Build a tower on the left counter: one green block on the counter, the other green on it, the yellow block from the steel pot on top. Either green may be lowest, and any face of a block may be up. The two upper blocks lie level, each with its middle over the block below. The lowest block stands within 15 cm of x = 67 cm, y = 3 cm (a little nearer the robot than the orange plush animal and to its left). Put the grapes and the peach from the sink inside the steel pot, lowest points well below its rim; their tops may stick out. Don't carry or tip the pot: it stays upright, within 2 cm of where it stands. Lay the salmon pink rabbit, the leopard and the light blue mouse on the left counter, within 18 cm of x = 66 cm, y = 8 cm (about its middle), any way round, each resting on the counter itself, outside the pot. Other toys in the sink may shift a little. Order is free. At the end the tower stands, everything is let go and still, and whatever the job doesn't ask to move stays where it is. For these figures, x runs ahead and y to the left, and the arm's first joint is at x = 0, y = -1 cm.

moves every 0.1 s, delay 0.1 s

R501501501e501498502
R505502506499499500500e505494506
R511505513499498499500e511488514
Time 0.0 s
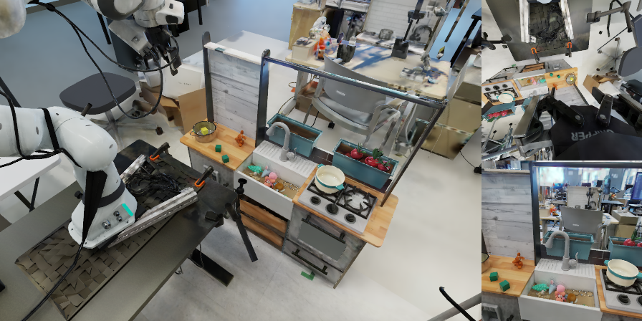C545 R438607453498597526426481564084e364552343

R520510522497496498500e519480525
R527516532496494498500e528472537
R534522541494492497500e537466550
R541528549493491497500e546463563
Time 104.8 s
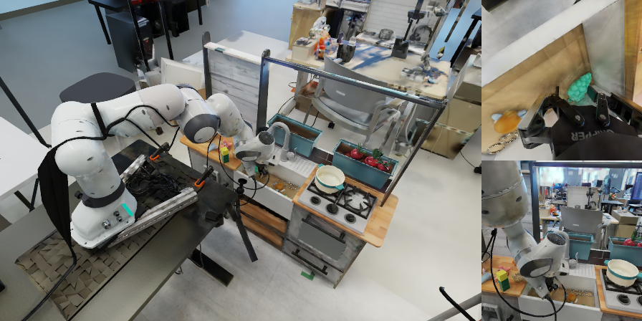C545 R521772493496596529458472587067e459629426

R506501491485500490500
R505502491491500493460
R505501492496501496460
R504502492499501498460
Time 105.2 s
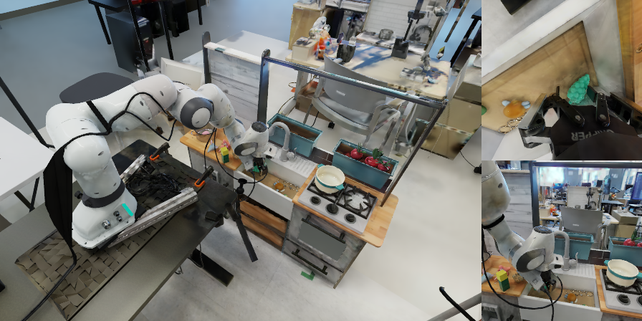C545 R522771493504599514456489589060e453627436

R503504490500501499460
R502504492500500499460
R500504494500500499462
R499503496501500499463
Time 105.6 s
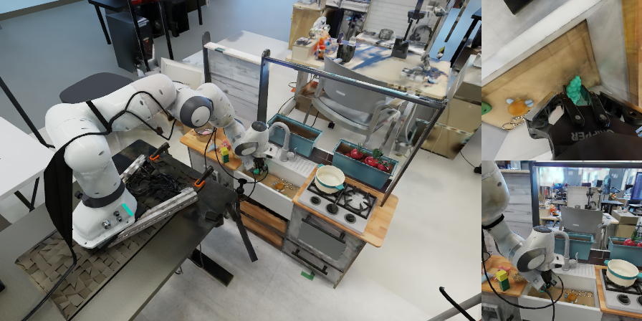C545 R523771491506599513456491590036e452627436

R498503497501500500463
R498503497501500500464
R497503498
R497503498
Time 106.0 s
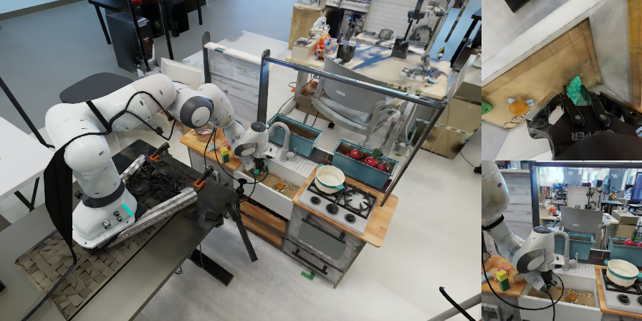C545 R524771491507599514457491590036e452627436

R496503498
R496503498
R496495498
R496487497
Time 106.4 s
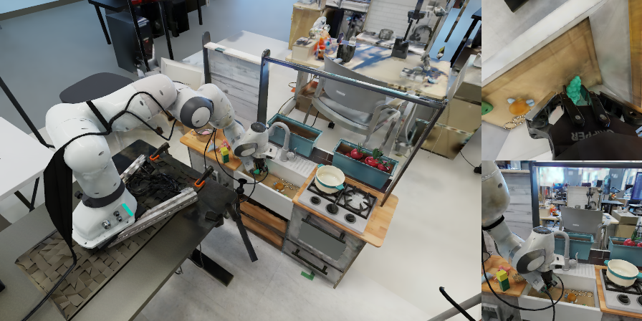C545 R524771491507599514457490590036e453627436

R495471495
R495456495
R494439496
R491428495
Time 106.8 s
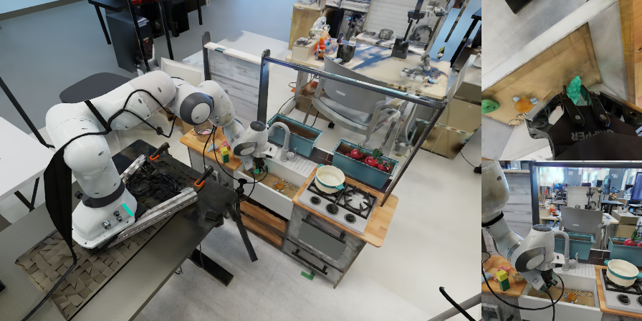C545 R524767489508599514458491590036e453621436

R488423493
R486421491
R486441492
R487461493499498502490
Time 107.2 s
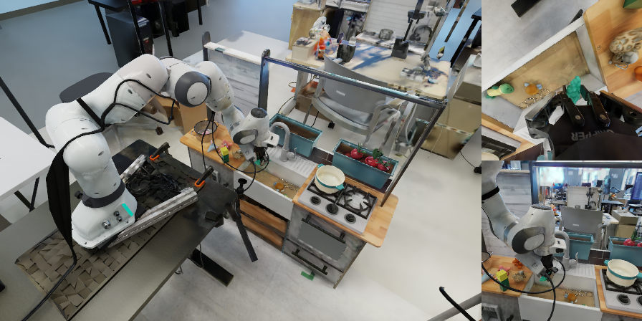C545 R524749489508599514458491590036e452605435

R488480494499498502490
R490491496499498502490
R493494498
R496493501
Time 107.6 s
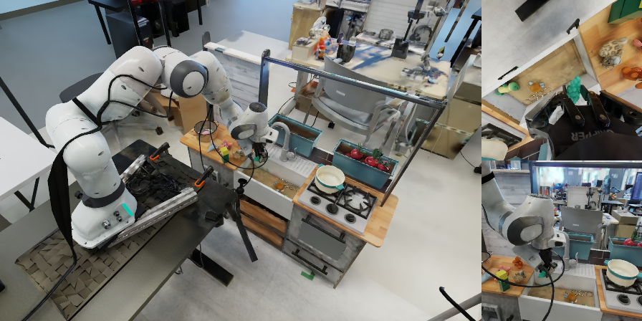C545 R522743487507599513458491590036e451597434

R498492502
R498492503
R498495502
R498498501
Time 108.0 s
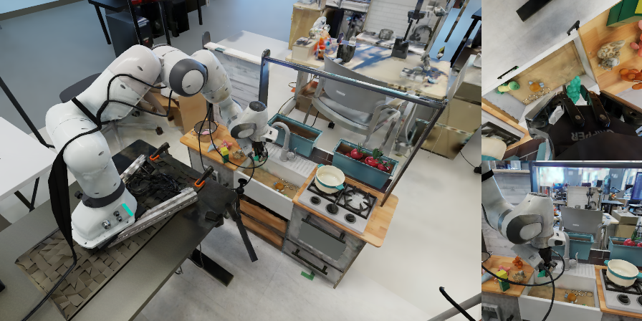C545 R521742487507599513456491589036e451596434

hold
R500502499
R501502498
R502501499
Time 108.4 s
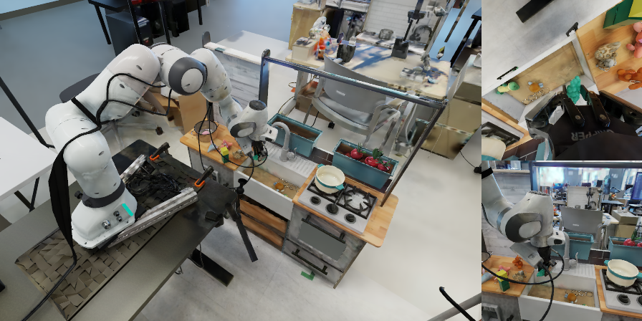C545 R520741487506599514456490589036e450595434

R502501500
hold
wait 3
R494481505499499501490
R487462508498499502490
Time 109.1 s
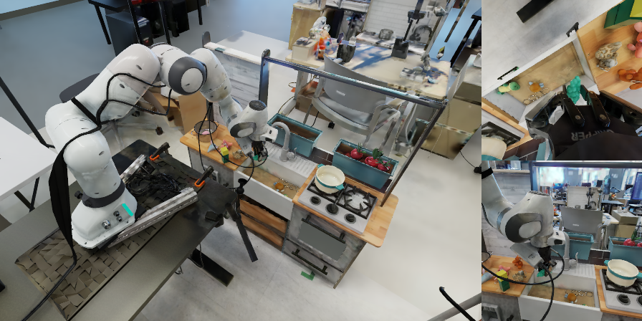C545 R520741487506599513456491589036e450595434

R475461516497498503490
R463466519497499503490
R455476520497500503490
R462488512497501502490
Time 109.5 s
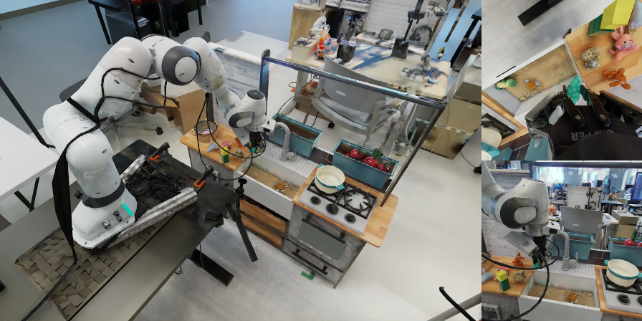C545 R515732493503599512453491588035e445589436

R463493511496501502490
R464495511496501502490
R461493514496501502490
R468493511497502502490
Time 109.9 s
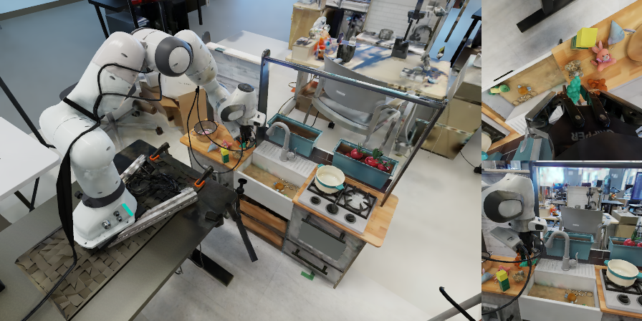C545 R503730499501600510452492587035e439585440

R467492512497501502490
R466491512496501502490
R462491515496501501490
R469492512496501501490
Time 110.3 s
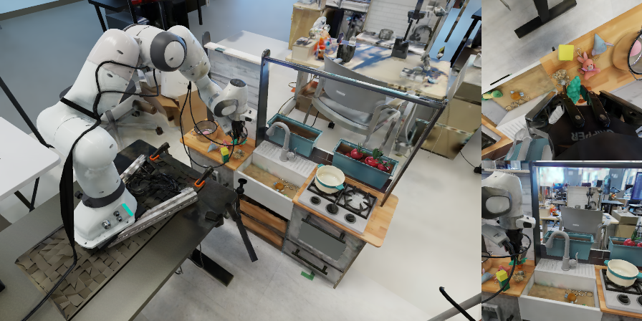C545 R492729505498600508451492587035e434583443

R468492514496501501490
R468492515496500501490
R467492518496500501490
R474493514496500500490
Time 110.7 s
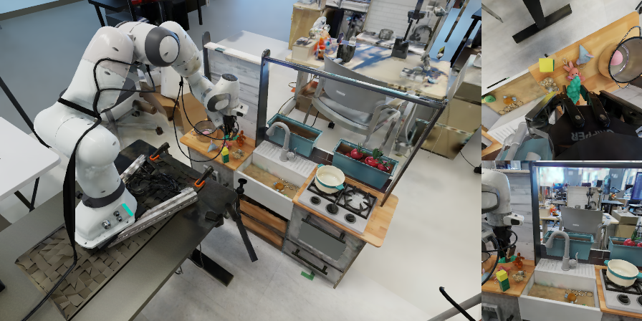C545 R482728511495600506450493586035e429582446

R475493518496501500490
R475493522495500500490
R474493528495500500490
R481494524496500500490
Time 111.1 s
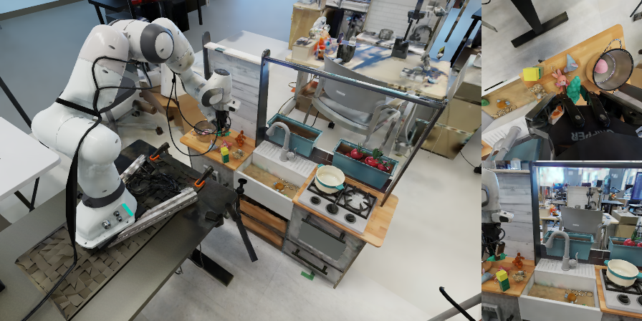C545 R471726518493600503449494586035e424581448

R481496526496501500490
R481498527496501500490
R479499531495500500490
R484502527496500499490
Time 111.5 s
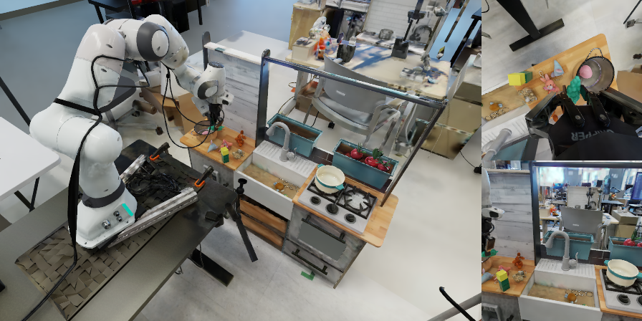C545 R462723526490600501448494585035e420581450

R483504529496500499490
R482506531496500499490
R480506535496500499490
R486507530496501498490
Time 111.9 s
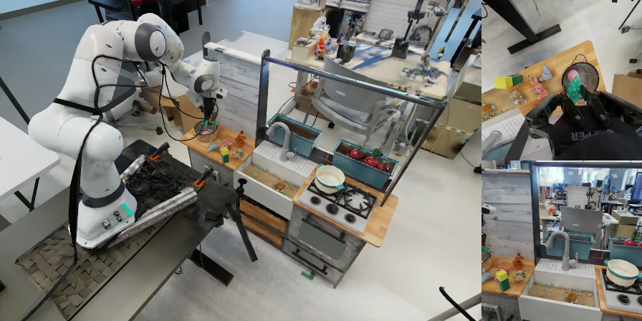C545 R454721534488599498447495584035e417584452

R489520527496501498490
R494532522496501498490
R497539519497501498490
R501537516497501498490
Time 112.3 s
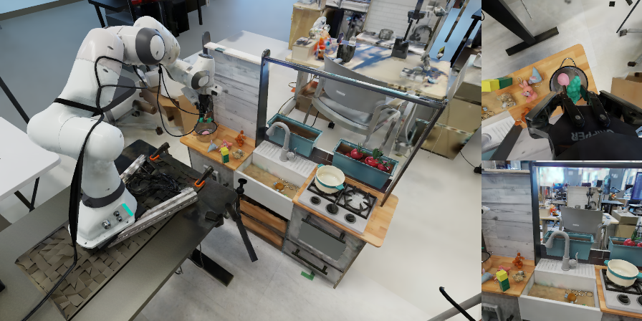C545 R447723540487599496445497584035e414589456

R503534513498502498490
R506529510498502498490
R507524508
R507521507
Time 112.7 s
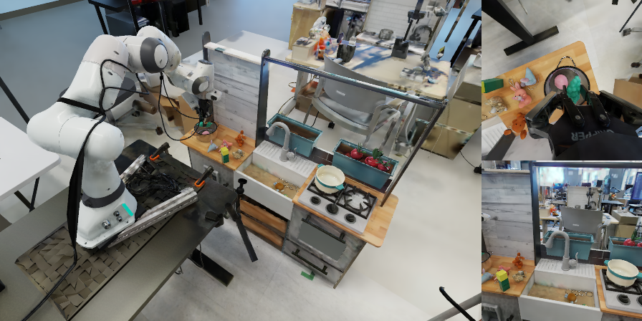C545 R446731542487599494445498583035e414596458

R507519506
R507515505
R506515504
R506515504
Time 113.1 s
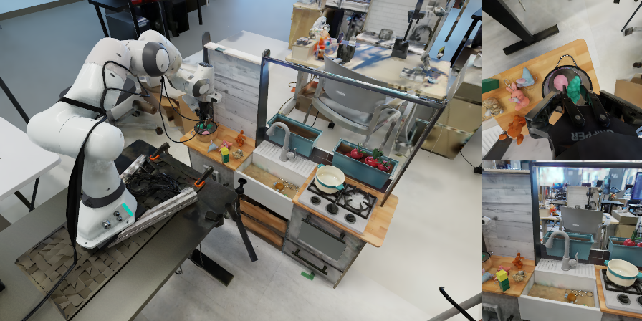C545 R446735543487599494445498583035e414600459

R506516503
R506515503
R506512504
R507510505500503498490
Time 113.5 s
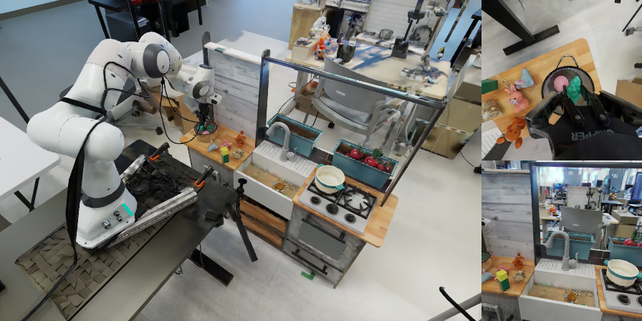C545 R446737542487599493445499583035e415601460

R507508505501503498490
R507508505501503498490
R507508505
R506507505
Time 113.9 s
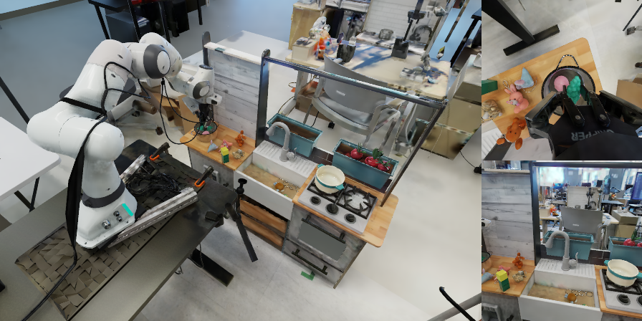C545 R446738542488599493445499584035e415602460

R505507504
R503505502
R501502502
hold
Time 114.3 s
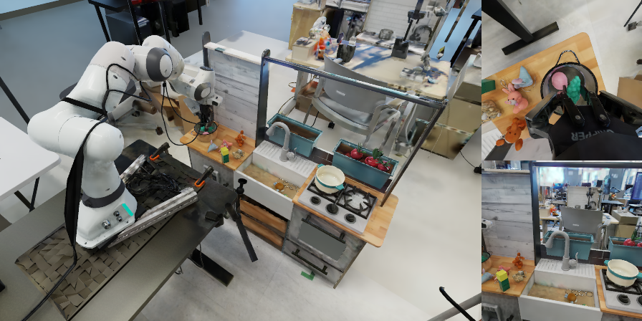C545 R448740543489599494447499585035e416604460

R498498501
R499497500
R499498499
R500498498
